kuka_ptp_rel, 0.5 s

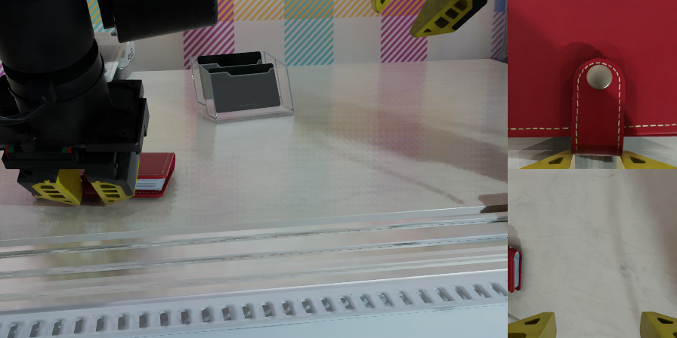R joints 15 65 44 -49 -28 21, 209 -166 130, 18 53 -83, 5 -85 -53, 39. L joints -86 81 27 -27 -33 -73, 105 109 15, 55 -8 -83, -16 -99 -1, 19. Camera -390 60 180, 94 -14 -30, -15 -99 -1

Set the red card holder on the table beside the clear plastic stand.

R: GRIP(40.2)
L: PTP_REL {A1 0.08, A2 0.22, A3 -0.13, A4 0.57, A5 -0.22, A6 0.32}
L: GRIP(10.8)
